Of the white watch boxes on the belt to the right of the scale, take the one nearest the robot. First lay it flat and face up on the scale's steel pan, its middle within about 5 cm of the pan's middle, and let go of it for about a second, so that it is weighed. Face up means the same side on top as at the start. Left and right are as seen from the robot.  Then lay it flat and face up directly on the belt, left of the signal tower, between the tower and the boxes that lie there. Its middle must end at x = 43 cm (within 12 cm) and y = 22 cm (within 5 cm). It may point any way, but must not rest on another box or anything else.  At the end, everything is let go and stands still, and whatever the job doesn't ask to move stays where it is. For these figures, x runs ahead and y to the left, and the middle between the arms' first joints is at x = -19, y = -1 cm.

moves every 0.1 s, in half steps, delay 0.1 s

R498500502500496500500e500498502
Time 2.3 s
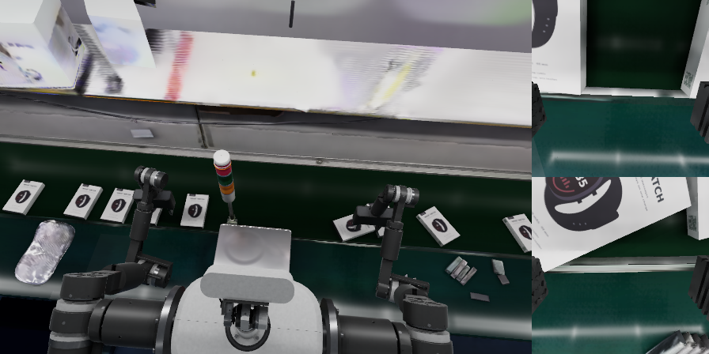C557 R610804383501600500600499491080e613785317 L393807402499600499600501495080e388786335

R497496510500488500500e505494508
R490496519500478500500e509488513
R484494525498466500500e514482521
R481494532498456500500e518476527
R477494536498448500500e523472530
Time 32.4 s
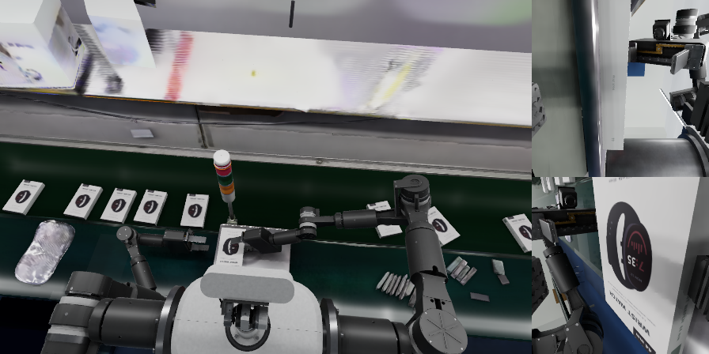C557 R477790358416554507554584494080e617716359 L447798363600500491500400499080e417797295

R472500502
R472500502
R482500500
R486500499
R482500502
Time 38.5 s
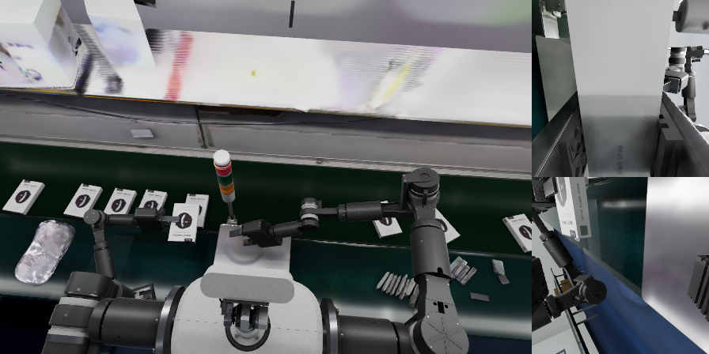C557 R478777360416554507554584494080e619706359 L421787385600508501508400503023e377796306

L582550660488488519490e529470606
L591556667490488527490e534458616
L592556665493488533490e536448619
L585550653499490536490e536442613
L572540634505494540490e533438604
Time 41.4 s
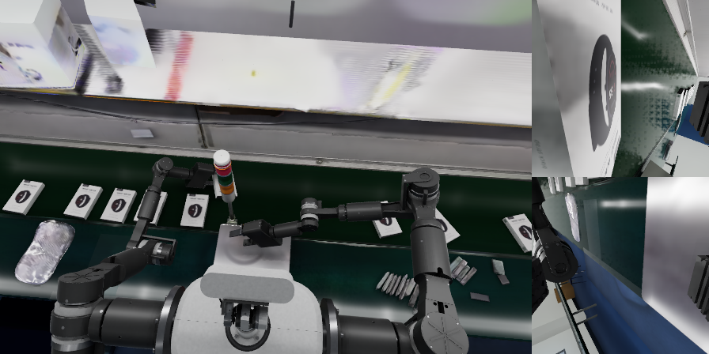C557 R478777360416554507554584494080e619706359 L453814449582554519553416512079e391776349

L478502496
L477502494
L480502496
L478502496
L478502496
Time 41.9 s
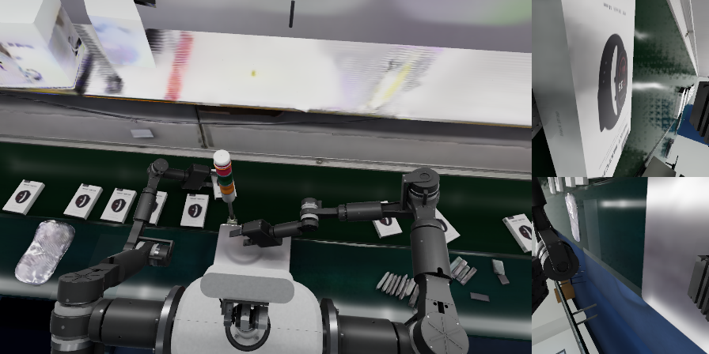C557 R478777360416554507554584494080e619706359 L448814448582554519553416512079e388777347

L480494496
L482484496
L486478497
L490476499
L492474499
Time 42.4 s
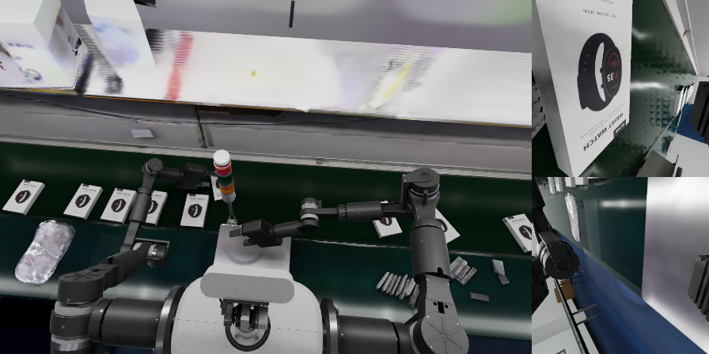C557 R478777360416554507554584494080e619706359 L444811447582554519553416511079e386778347

L492474499
L492476501
L492474501
L492474499
L492474499
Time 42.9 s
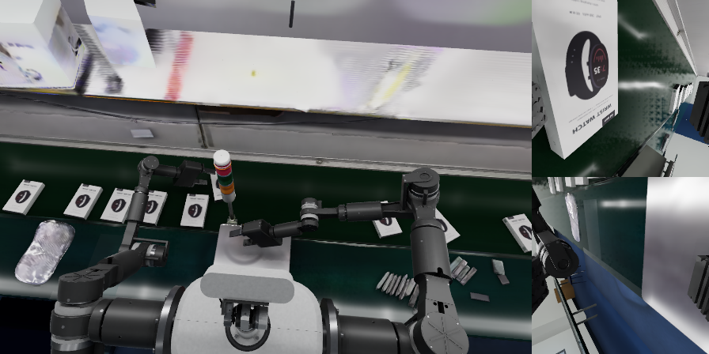C557 R478777360416554507554584494080e619706359 L442805446582554519553416512079e385777347

L492474501
L492474501
L494484501
L496496500
hold
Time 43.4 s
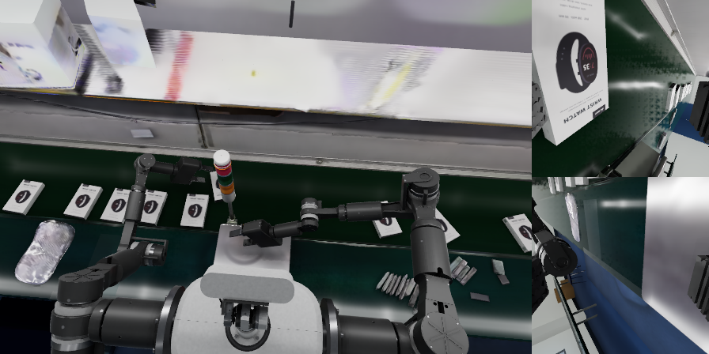C557 R478777360416554507554584494080e619706359 L440800446582554519553416512079e384777347

hold
hold
hold
hold
hold
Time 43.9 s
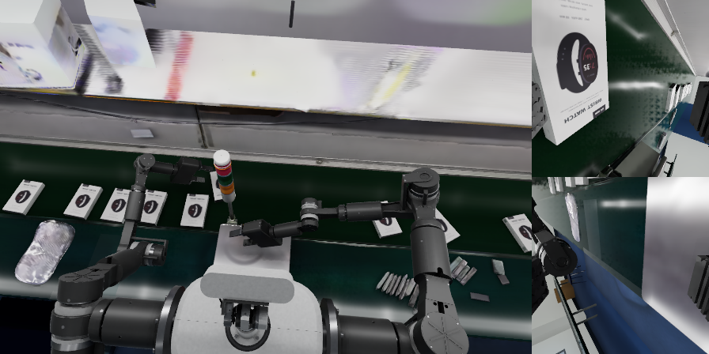C557 R478777360416554507554584494080e619706359 L440800446582554519553416512079e384777347

hold
hold
hold
hold
hold
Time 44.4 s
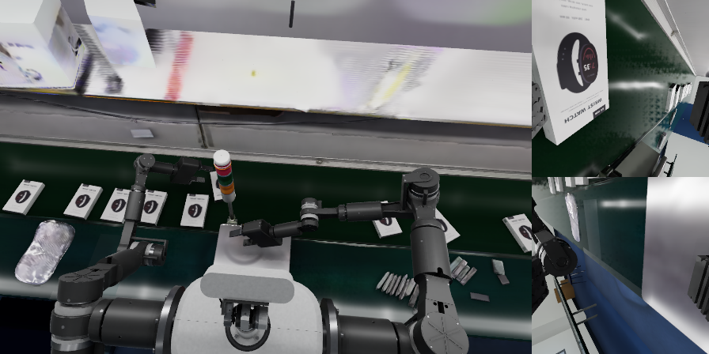C557 R478777360416554507554584494080e619706359 L440800446582554519553416512079e384777347

hold
hold
hold
hold
hold
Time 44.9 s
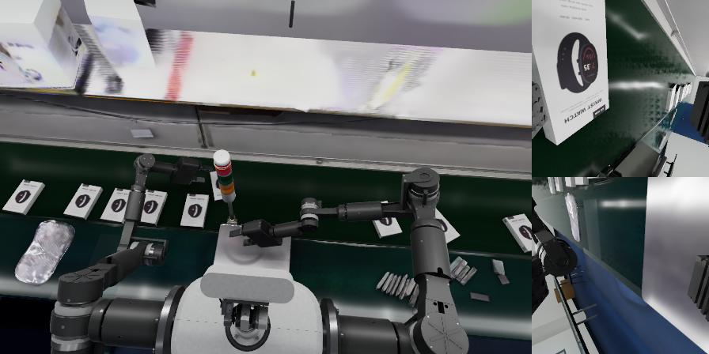C557 R478777360416554507554584494080e619706359 L440800446582554519553416512079e384777347

done
